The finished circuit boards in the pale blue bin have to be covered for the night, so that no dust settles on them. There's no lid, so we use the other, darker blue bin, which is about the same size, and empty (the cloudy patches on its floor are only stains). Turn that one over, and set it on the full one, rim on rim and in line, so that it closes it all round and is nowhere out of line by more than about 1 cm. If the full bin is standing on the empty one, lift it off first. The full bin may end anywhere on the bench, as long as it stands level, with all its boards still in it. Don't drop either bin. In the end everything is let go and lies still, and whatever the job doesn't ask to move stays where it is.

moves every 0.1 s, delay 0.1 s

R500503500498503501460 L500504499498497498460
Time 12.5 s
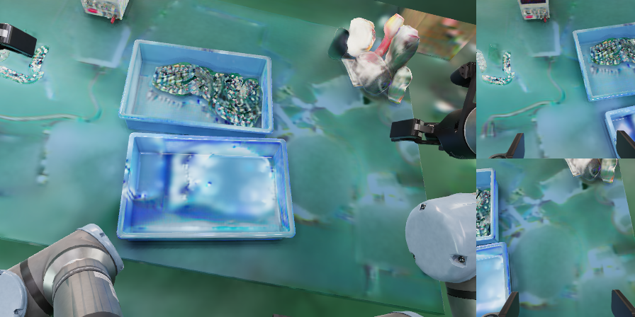C561 R599623328508589544599499486088 L419616354506587550599502484088

R499507500496505503460 L501507497495494497460
R498517500489513506460 L502518493488486492460
R496525500484520510490 L503527489482479488490
R494536499476530514460 L505539483474469483461
R492545499471538517475 L507549479467460480478
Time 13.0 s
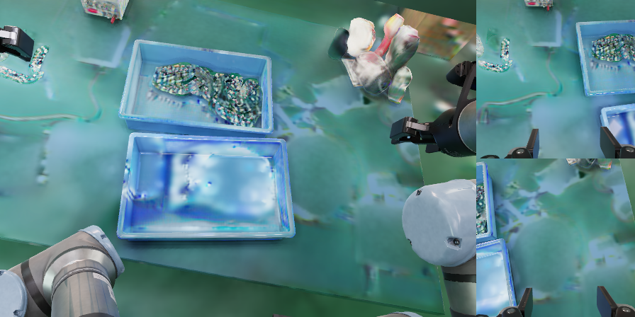C561 R598628328507594534597502474050 L420621352507591541600494497047

R489551498467544519490 L509556476462454478492
R488555498464548520492 L511561475458450477492
R486557498462550520500 L513562475456448478500
R485557498462551520500 L515563475454447479500
R484556498461551519500 L516562475453446481500
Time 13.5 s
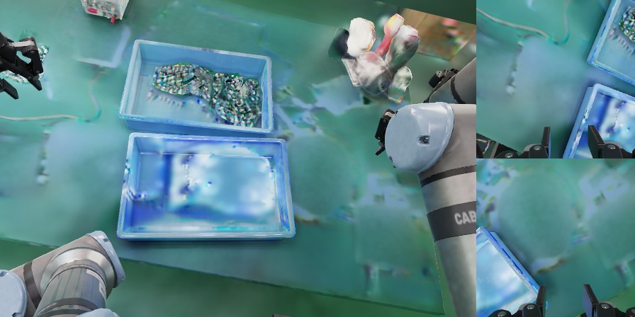C561 R594644328495600498573502432039 L423639345519598507584480550040

R483555498461552518500 L517561476452446482500
R484554499460551517500 L517560477451447483500
R484552500459551517500 L517558478450447483500
R485551501458550516500 L517556479449448484500
R486550502457550516500 L516555479448448484500
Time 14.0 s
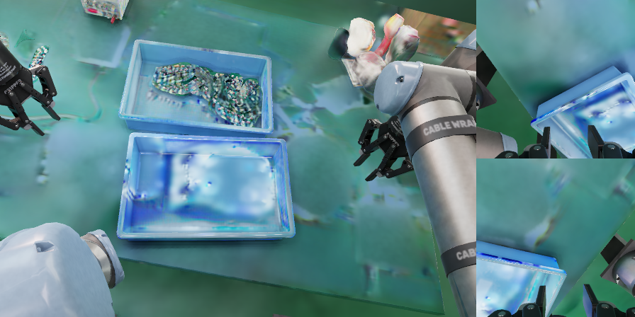C561 R589660327467589468530477407039 L428658339543587476541505591040

R486549503457549516500 L516553480448449484500
R487548504457549516500 L516552481447450484500
R488547505456548516500 L516551482447450484500
R489547505456548517500 L515550483446451483500
R489548505455547517500 L515550484446451483500
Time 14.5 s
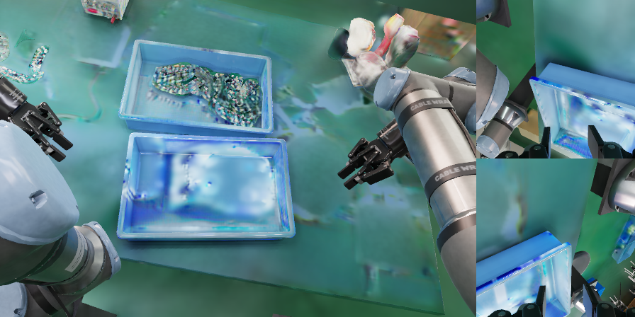C561 R585675328434563458492439421039 L433674333572560466496552585040

R489549506455547517500 L515551484446451483500
R489551507455547518500 L516552484446452483500
R489553508455547518500 L517554484446452483500
R488552508458544517500 L518553486451456484500
R488550508461540515500 L518551487455460485500
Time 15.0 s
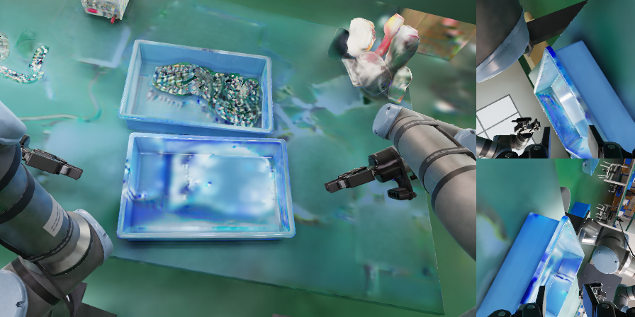C561 R581690330409532475477409466039 L437690328594530484477590536040

R488543506470531512500 L518542490465469488500
R488535504477523509500 L517535493474477491500
R491524502486514506500 L512523495484486494500
R494515501492508503500 L508514497491492497500
R497508501496504502500 L504507499495496498500
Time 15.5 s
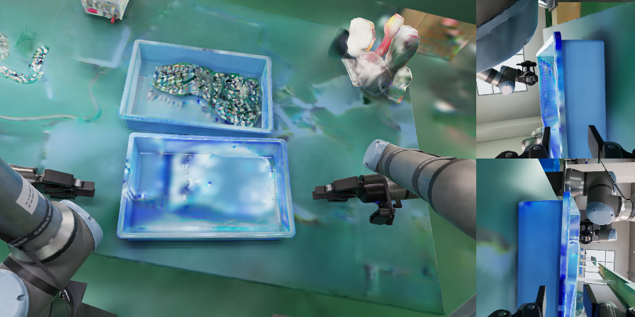C561 R578701331402518494482402497039 L442701325598518503482598502040

R499504501498502501500 L502504500498498499500
R500502500 L501502500
hold
hold
hold
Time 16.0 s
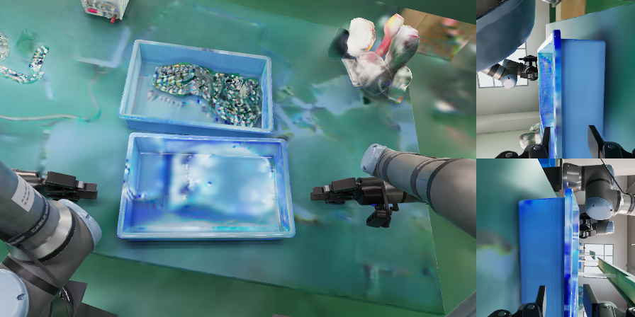C561 R578702331402517496483401499039 L443702325598517504483599500040

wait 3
R497500500 L503500500
R494500500 L506500500
R485501499 L516500500
R476501498 L524501500
R468500498 L533501500
R462499498 L539500500
R463499498 L538500500
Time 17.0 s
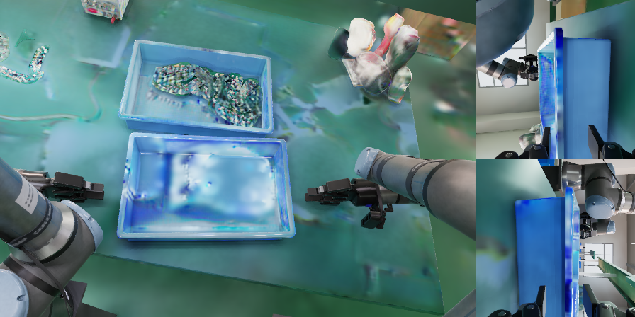C561 R572703330402517496483401500039 L449702325598517504483599500040

R466498498 L535500500
R472498499500500500489 L528499500500500500489
R478498499500500500489 L522499500500500500489
R485499500500500500489 L515499500500500500489
R491499500 L509500500
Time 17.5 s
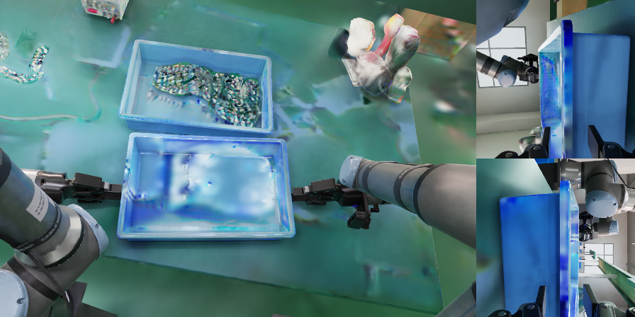C561 R563702330402517496483401500034 L458702326598517505483599500034

R495499500500500500466 L505500500500500500467
R497499500501500500472 L502500500500500500471
R498499500501500500472 L501500500500500500471
R499499500501500500471 L501500500500500501471
R499499500500500500480 L501500500500500501481
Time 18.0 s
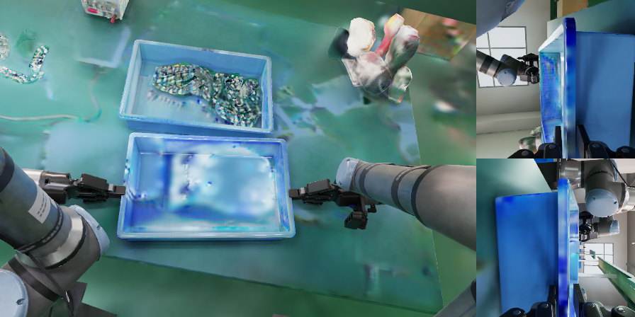C561 R562702330402517496483401500011 L459702326598517505483599500011

R499499501500500500489 L501500500500500500489
R500499501500500500489 L501500499500500500489
R500500500500499500489 L501500499499500500489
R500500500
hold
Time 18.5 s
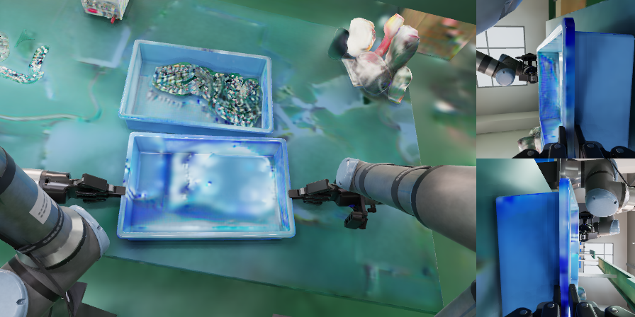C561 R562702330402517496483401499011 L459702326598518505482598500011

hold
hold
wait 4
R499497499 L500496498501501499490
R498493498501500500490 L499492498
R498485497505501500490 L499483498506501499490
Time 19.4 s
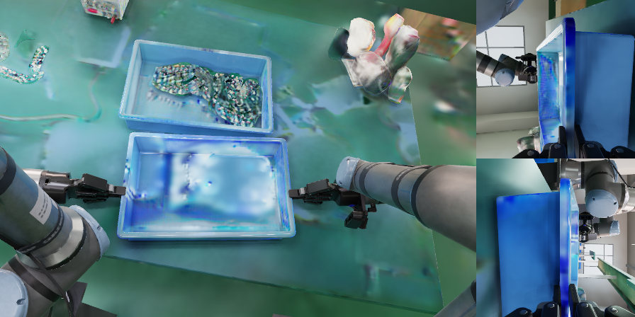C561 R562702330402517496483401499011 L459702326598518505482598499011

R498477497509501500490 L499476498510501500490
R501470499519501501490 L502469503519502500490
R503466502527502502490 L504464507527502500490
R506462507537502503490 L507462515537503499490
R509461512544502504490 L510460521544504498490
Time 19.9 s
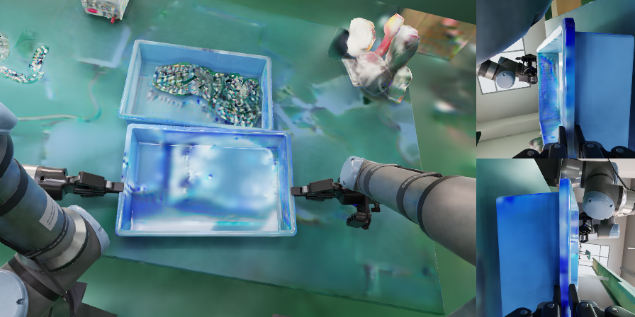C561 R562694330401516500484403482011 L459694327598517506482597517011

R509461517548501504490 L510461526548504496490
R509462522549500504490 L509462529549504495490
R506462526548498504490 L507464531548505495490
R504463528547497504490 L504466532547505494490
R501462532547495504490 L501466535547505494490
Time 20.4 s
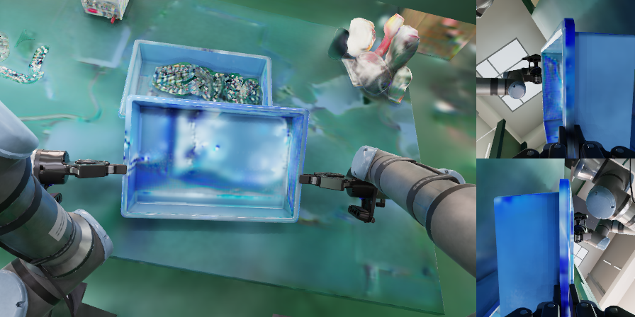C561 R564682336401510506488423438011 L461683335599510509487577562011

R498462536547494504490 L498466537547505494490
R494460542549492504490 L493466542549506494490
R491459548552490503490 L490466547552506494490
R488461554554488502490 L486468553554507494490
R485464558556487502490 L483471557556507495490
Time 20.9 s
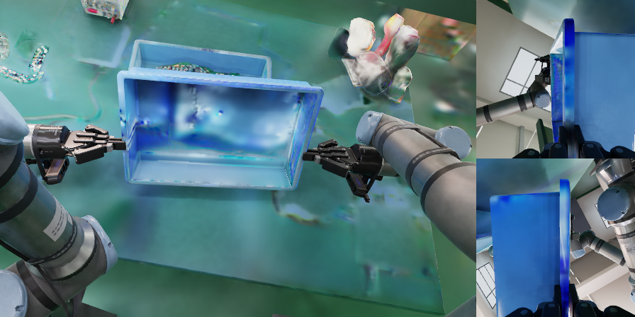C561 R563671348400503502497463407011 L460672347600500505495537593011

R484474561557487501490 L481478562558508497490
R483483563558487500490 L480485566559509499490
R484497565558488499490 L480495571559509501490
R485509567558490499490 L481504574559510502490
R487521570558491498490 L483514579559510504490
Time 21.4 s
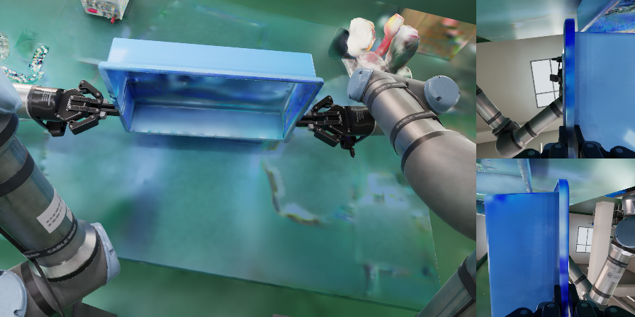C561 R557665366401505491510522403011 L454667366600499495504477597011

R489530572558493498490 L485521581559509504490
R492537576559494497490 L488528585559508505490
R494541580559496496490 L490533588560507505490
R496543585559497495490 L492537591560506504490
R498544588559498495490 L494540593560504503490
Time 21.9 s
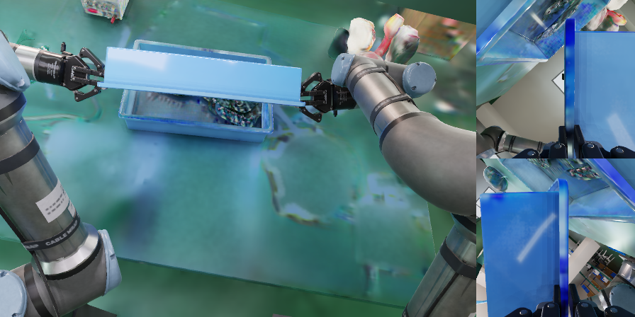C561 R554675389402514490517574434011 L450675391599510489514426565011

R499543586556499495490 L495541589557503502490
R500542583553499495490 L497542584553502501490
R501538571545499496490 L498540571545501501490
R502535559537499497490 L498537559537500500490
R502530543527499498490 L498532543527500500490
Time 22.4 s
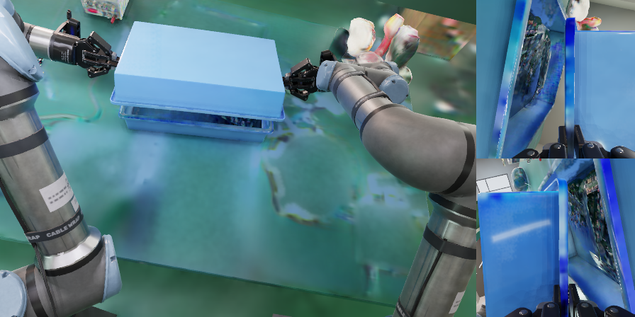C561 R553687413402522499522596482012 L449687416598517494517403517011

R502526531519500499490 L498527530519500500490
R502522520512500499490 L498522520512500500490
R502519513508500500490 L499519513508500500490
R502514508504500500490 L499514508505500500490
R502509505 L499510504
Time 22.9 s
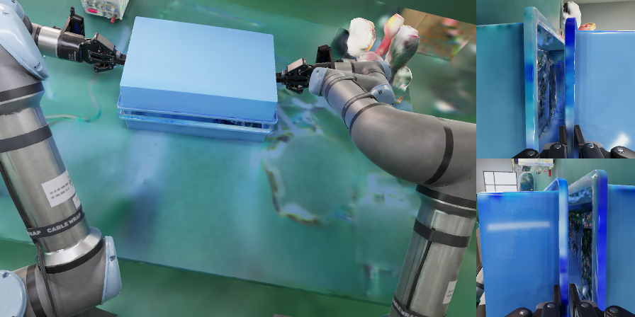C561 R553694420403522502522597498012 L449694423598517497517402501011

R502506503 L498506502
R502503502 L498503501
R502502501 L498502501
R502502501 L498502501
R502502501 L498502501
R502502501 L498502501
R501502501 L498501501
R502501500
R502501500
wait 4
R502501499 L499500500
R503501498 L500500499
R504501496500501500490 L501500499
R504501495 L502500499
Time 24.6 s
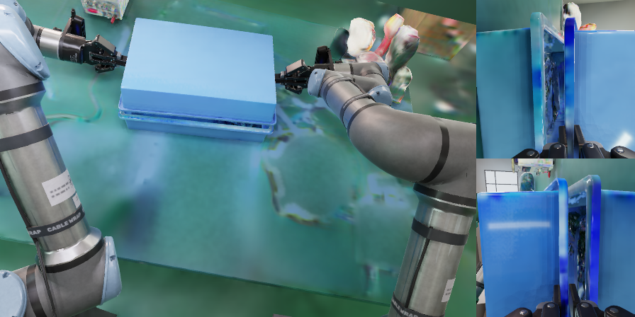C561 R553695421402522502522598499012 L449695424598517497517402499011

R507499496500502500514
R510498497500501499508
R516497498500501499508 L500499500500501501490
R522497499500501499508
R528494499500501500507 L497499500500500507514
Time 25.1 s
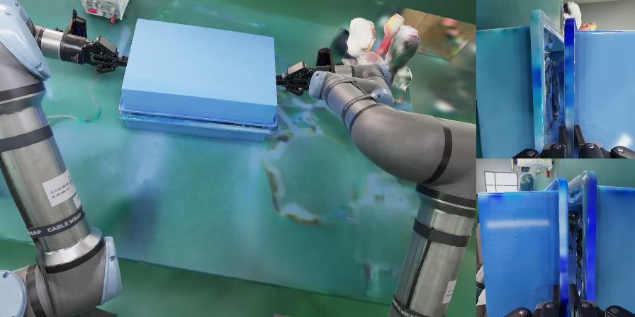C561 R556695420403523503522597499023 L450695423598518497518402500011

R529490499 L496499500500500511510
R529484499 L496499500500500517510
R529478499 L496500500501500520510
R526472499501500500533 L496500500501500522507
R523467499501500500533 L495500500501500522500
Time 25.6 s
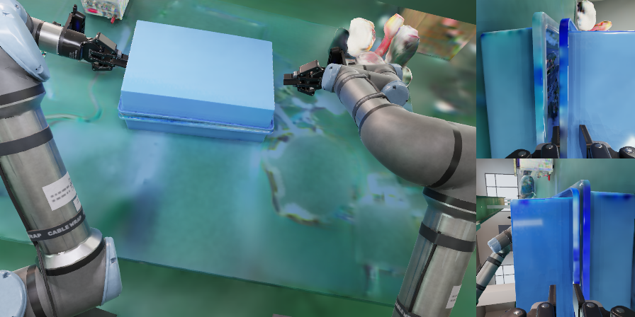C561 R564691420403522503522598498019 L449695423595532497532405499021

R518468499501500500540 L491496500501500520500
R514469499500500500540 L486492501501500517500
R510476499500500499540 L479484501501500514500
R507482500500500499540 L472476501500500512500
R505488500500500499532 L470471501500500509532
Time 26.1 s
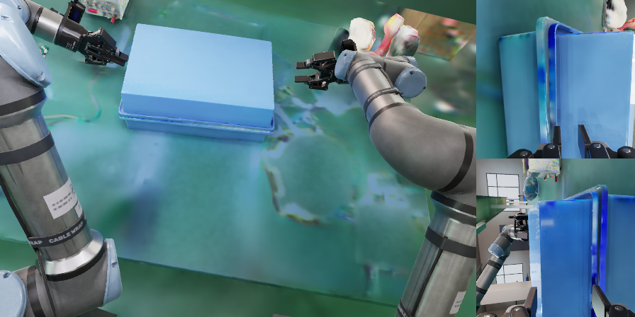C561 R568683419403522503522597499060 L445693423587549497549413498021

R504493500500500500528 L469468501500500507532
R503496500500500500524 L474472501500500505540
R502497500500500500512 L480476500500500503540
R502498500 L487484500500500502540
L492490500500500501540
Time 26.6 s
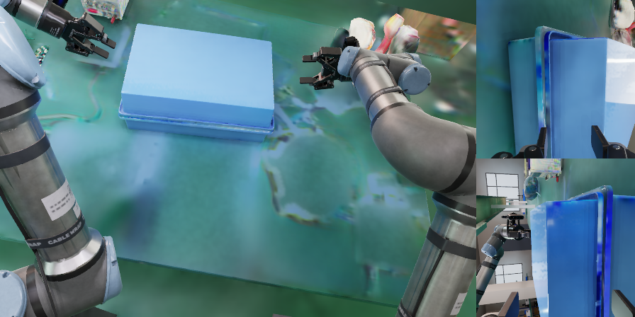C561 R569681419403522503522597499088 L437685424584554497554416499057

L496494500500500500531
L498497500500500500527
L499498500500500500522
L499499500500500500509
hold
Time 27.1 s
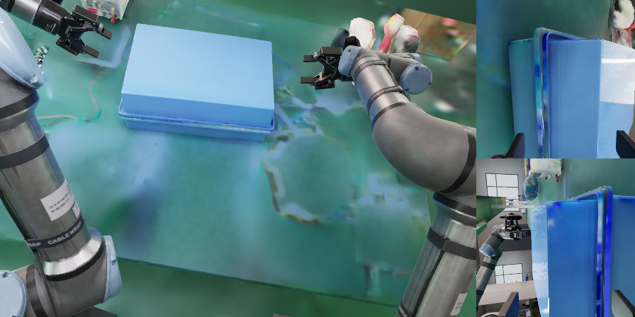C561 R569681419403523503523597499088 L436683424584554497554416499087

hold
hold
hold
hold
hold
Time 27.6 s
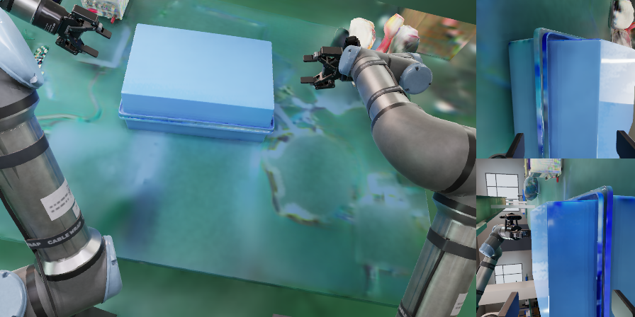C561 R569681419403523503523597499088 L436683424584554497554416499088

hold
hold
hold
hold
hold
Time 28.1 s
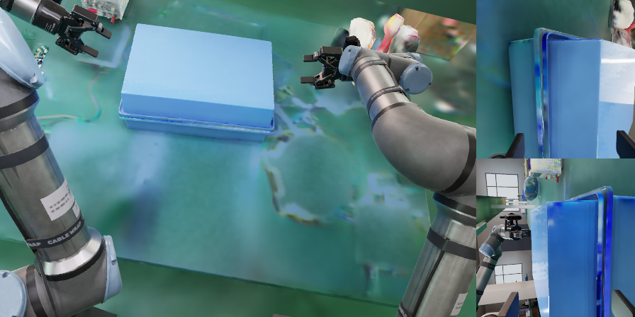C561 R569681419403523503523597499088 L436683424584554497554416499088

hold
hold
hold
hold
hold
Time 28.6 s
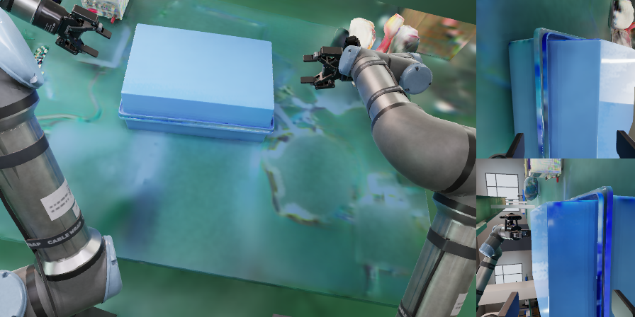C561 R569681419403523503523597499088 L436683424584554497554416499088

done
